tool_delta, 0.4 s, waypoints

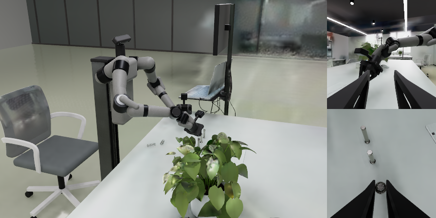R 207 737 1596, 43 70 57, 79 1 -61, 16. L 133 650 1792, -4 -43 -90, -100 0 4, 38. Camera 828, 0 34 94, 100 0 0

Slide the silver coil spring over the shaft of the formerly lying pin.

R481501519500500500494 L488482539500500500496
